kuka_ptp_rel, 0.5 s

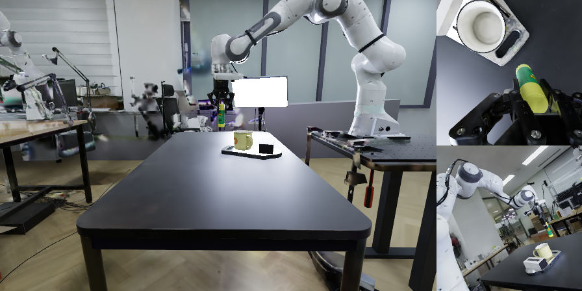R joints 2 35 -9 -93 6 126 61, 683 -61 201, -2 0 -100, 93 36 -2, 30. Camera 670 1098 289, 3 -97 -22, -100 -3 -1

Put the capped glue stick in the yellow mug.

PTP_REL {A1 3.25, A2 -10.23, A3 0.00, A4 -15.33, A5 -1.58, A6 5.26, A7 3.28}
GRIP(0.0)
